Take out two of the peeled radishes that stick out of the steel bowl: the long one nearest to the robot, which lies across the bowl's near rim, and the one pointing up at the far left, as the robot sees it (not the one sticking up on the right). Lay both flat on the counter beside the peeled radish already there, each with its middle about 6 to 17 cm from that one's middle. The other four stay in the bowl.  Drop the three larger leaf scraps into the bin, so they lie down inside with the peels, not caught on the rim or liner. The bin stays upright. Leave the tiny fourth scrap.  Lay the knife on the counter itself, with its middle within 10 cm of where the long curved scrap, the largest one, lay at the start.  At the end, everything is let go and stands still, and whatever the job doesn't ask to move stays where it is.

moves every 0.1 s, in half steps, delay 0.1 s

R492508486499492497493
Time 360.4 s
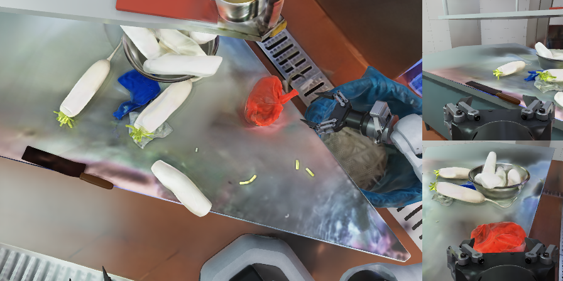C578 R570769333430557543551498586090e671729225 L417770220468527591594499533090e496778086

R484516475498484495493
R468530455496472491478
R459542438495462488481e496464537
R452550426495456484471e492462548
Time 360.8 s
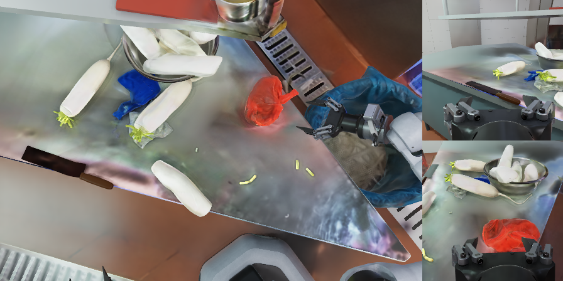C578 R565773326427561531537498593074e670726229 L417770220468527591594499533090e496778086

R453554424496454482481
R448552421497452485477
R448554421497452485486
R449556419498452483488
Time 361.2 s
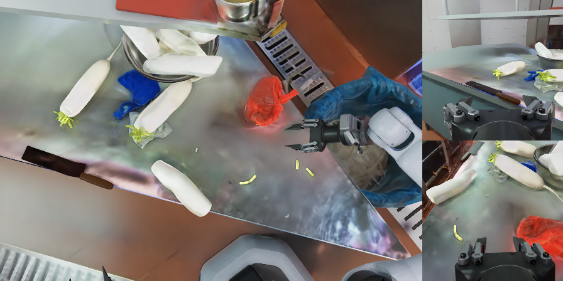C578 R555783310429570505505497600045e668721240 L417770220468527591594499533090e496778086

R449554419499450481494
R448554416500452484500
R449556419501452485500
R456560435500464488500
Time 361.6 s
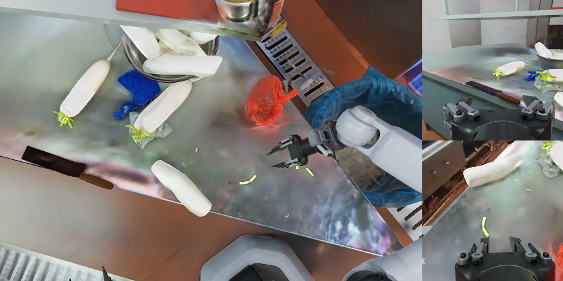C578 R544794294440578483470499596037e661720255 L417770220468527591594499533090e496778086

R459558450499476493500
R476550473500490496500
R484536484
R494520494
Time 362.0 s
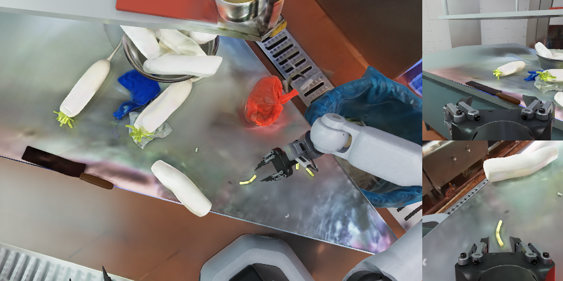C578 R537805286447581475457500590036e654720265 L417770220468527591594499533090e496778086

R498508495
hold
hold
R489516494500498500494
R481532489500498500494
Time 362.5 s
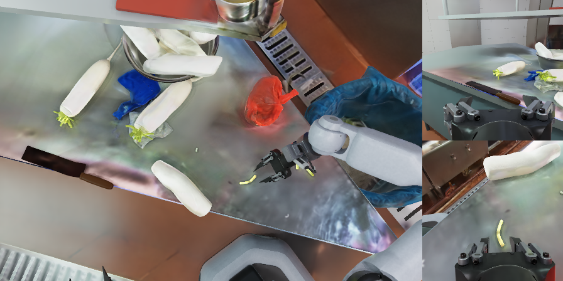C578 R537806285447581475457500590036e653720266 L417770220468527591594499533090e496778086

R480540487500500500493
R482538488
R484530487
R486522488
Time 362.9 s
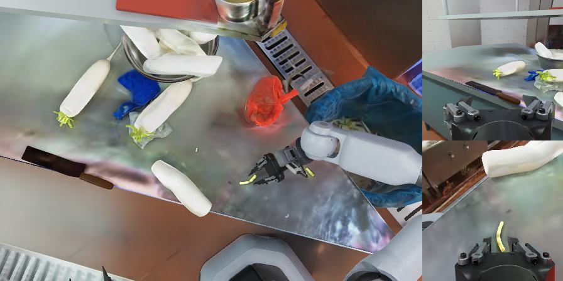C578 R533813283447581475457499590029e650720270 L417770220468527591594499533090e496778086

R494512494498500499471
R498504499498500499471e493492508
R500502500500500500481
R500502500500500500487
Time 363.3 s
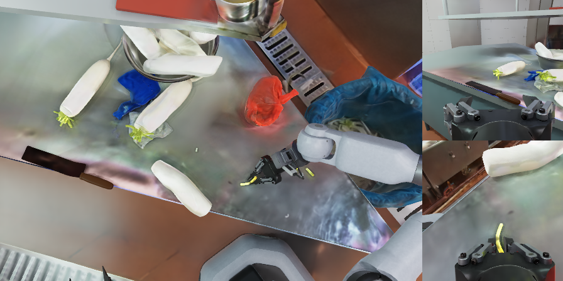C578 R531815282448581475457500590014e648720271 L417770220468527591594499533090e496778086

R500502500500500500487
R500502500500500500487
hold
hold
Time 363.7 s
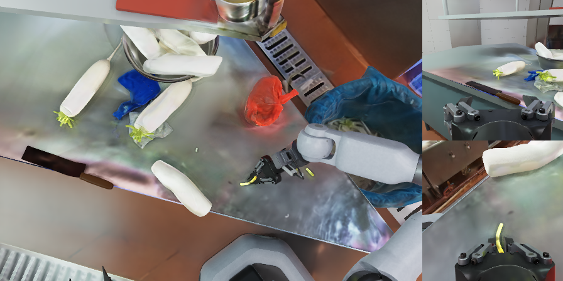C578 R531815282447581475457500590014e648720272 L417770220468527591594499533090e496778086

hold
hold
R505480503
R510460503
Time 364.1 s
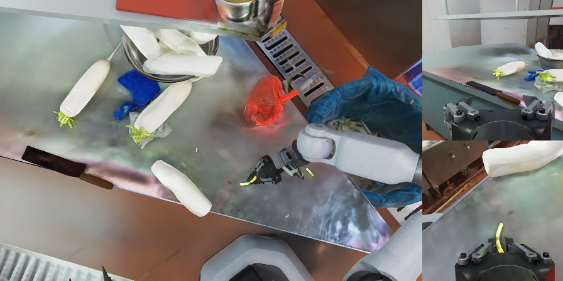C578 R531815282448581474457500590014e649720271 L417770220468527591594499533090e496778086

R536436518500506500490
R558426527502510501490
R590452543502518501490
R609480546502522501490
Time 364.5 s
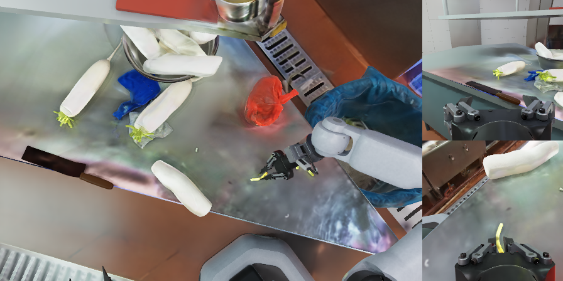C578 R541805285447581477461501592014e656719261 L417770220468527591594499533090e496778086

R623498550502528501490
R625498551502528501490
R626498549500526500490
R627498552500526500490
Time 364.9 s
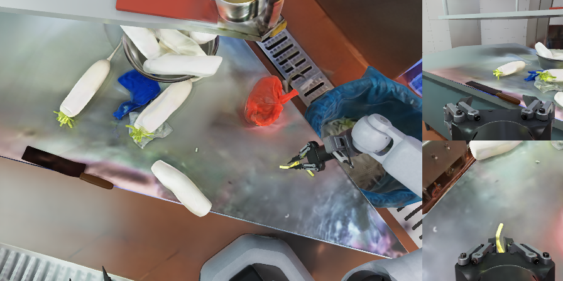C578 R565804295443581487478501598014e667721242 L417770220468527591594499533090e496778086

R627500552503528499490
R629502553503528499490
R628500550500528500490
R631500552500528500490
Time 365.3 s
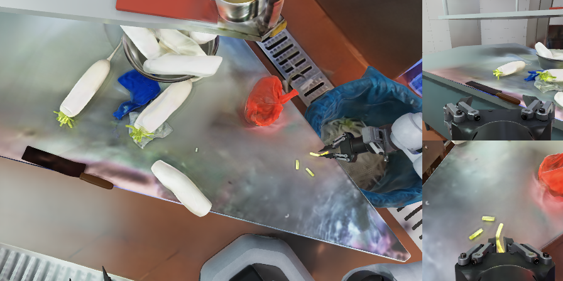C578 R590804304442581498496500600014e671721228 L417770220468527591594499533090e496778086

R631500552500528500490
R630500551500528500490
R630498551500528500490
R632498550501528498490e501486498
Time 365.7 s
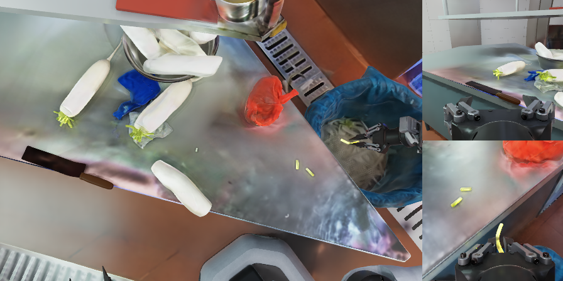C578 R616805314443582508515501599014e672721223 L417770220468527591594499533090e496778086

R631500549501528498490e499484506
R629502548501526498490
R609500542500522500490
R595500534500520500490
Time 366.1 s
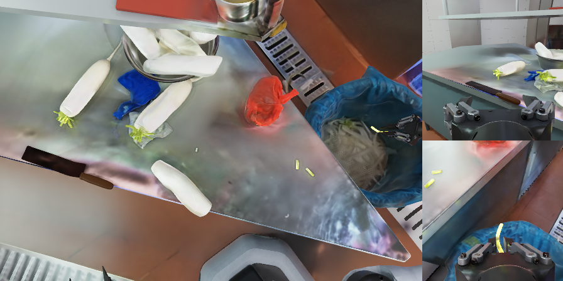C578 R640805323446582518532500595014e672720224 L417770220468527591594499533090e496778086

R564498524500514500490
R543498517502510501490
R518496510502504501523
R507496504500500500523e499492506
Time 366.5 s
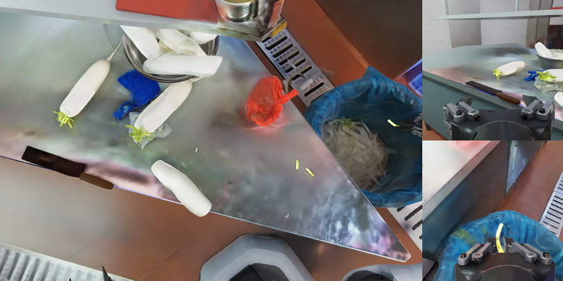C578 R653806328448582523541500591014e671720227 L417770220468527591594499533090e496778086

R499496502500500500520e499492506
R499498502500500500506
hold
hold
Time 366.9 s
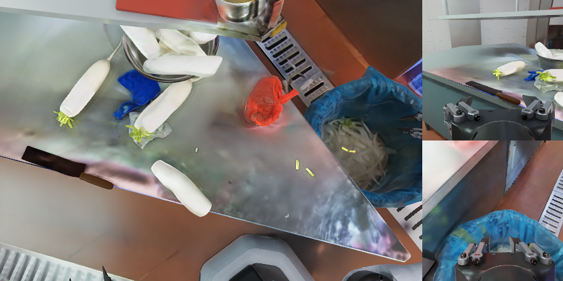C578 R653805328448582523541500591035e671719228 L417770220468527591594499533090e496778086

hold
hold
hold
hold
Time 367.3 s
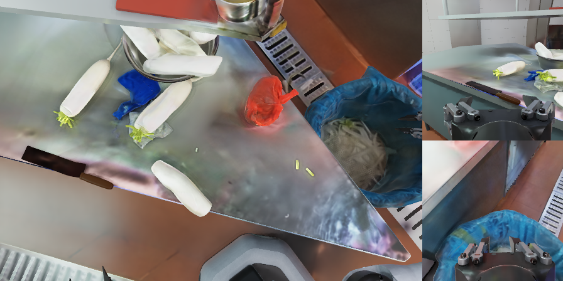C578 R653805328448582523541500591035e671719227 L417770220468527591594499533090e496778086

hold
R478496495500508500500
R456494492500516500500
R415492481500528500500
R383490477500538500500
R357486460499540502500
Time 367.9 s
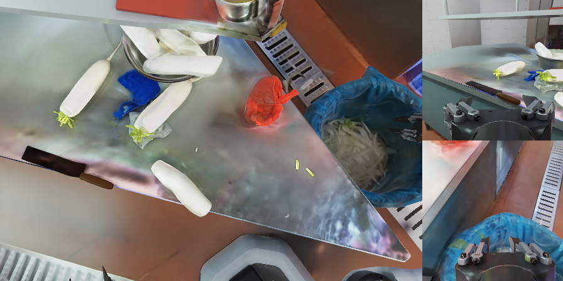C578 R644804327454583533558500582035e672719217 L417770220468527591594499533090e496778086

R349484458499542502500
R350482449498542499500
R350484445496542498500e499438490
R359488432489544494500e498418529
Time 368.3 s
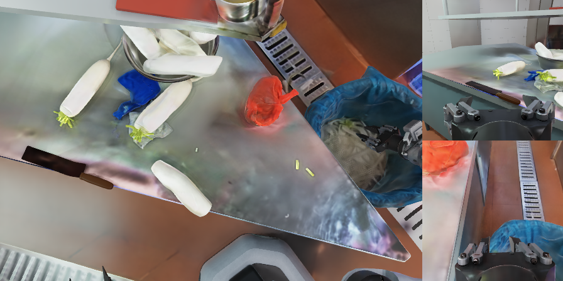C578 R618801321467582546582501558035e672721204 L417770220468527591594499533090e496778086

R361494421484548491500e500452562
R353494406477552492500e498488606
R347492393471556491500e490514659
R353494378460558489500e472530704
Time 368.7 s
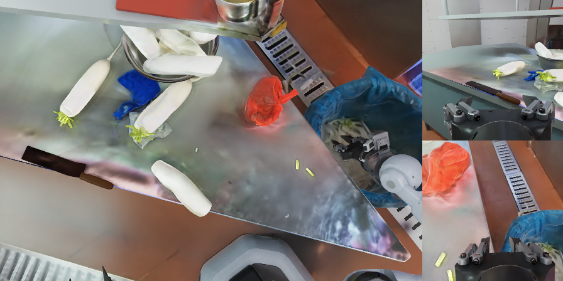C578 R597798315481585549594503533035e672714215 L417770220468527591594499533090e496778086

R358498360450558486500e446536740
R383518369450550486500e428532730
R405534386455538487500e418522699
R449536447479512493500e448508604
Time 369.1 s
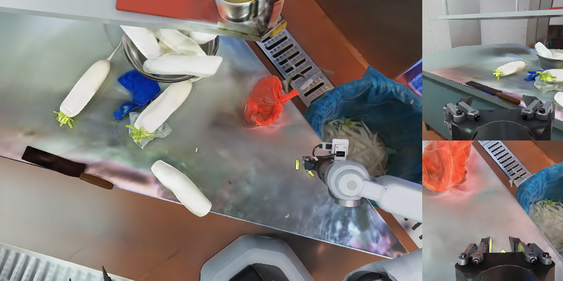C578 R575800297498595530600502499035e665718245 L417770220468527591594499533090e496778086

R492536498
R505524503
R503510499
hold
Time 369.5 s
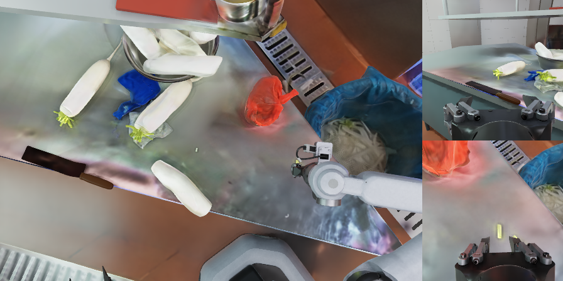C578 R572805294501597525600501496035e659719257 L417770220468527591594499533090e496778086

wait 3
R502518505500502500495
R500536512500502500495
R503544511498500499494
R504544509
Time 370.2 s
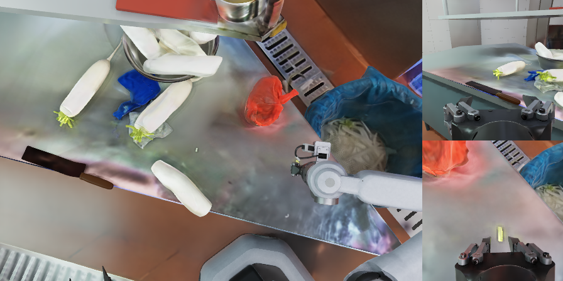C578 R571809295501597526600501495031e659719258 L417770220468527591594499533090e496778086

R505536507
R504528505
R501514503500500500471
R500506500500500500471
